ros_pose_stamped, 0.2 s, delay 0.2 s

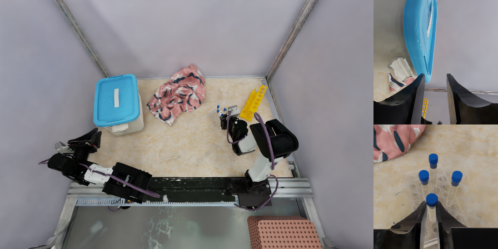R 375 -205 74, 95 27 -18, 27 -96 -1, 11. L 216 423 215, 100 5 -7, 7 -1 100, 28. Camera -108 -23 859, 48 3 -87, 0 -100 -3
right_pose: {position: {x: 0.3750, y: -0.2053, z: 0.0745}, orientation: {x: -0.761, y: -0.101, z: -0.634, w: 0.092}}
right_gripper: {position: 0.0108}
left_pose: {position: {x: 0.2159, y: 0.4227, z: 0.2149}, orientation: {x: 0.508, y: 0.526, z: 0.496, w: 0.469}}
left_gripper: {position: 0.0280}

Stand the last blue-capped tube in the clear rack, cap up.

right_pose: {position: {x: 0.3751, y: -0.2054, z: 0.0740}, orientation: {x: -0.761, y: -0.101, z: -0.634, w: 0.092}}
right_gripper: {position: 0.0248}
left_pose: {position: {x: 0.2159, y: 0.4225, z: 0.2150}, orientation: {x: 0.508, y: 0.526, z: 0.495, w: 0.469}}
left_gripper: {position: 0.0287}
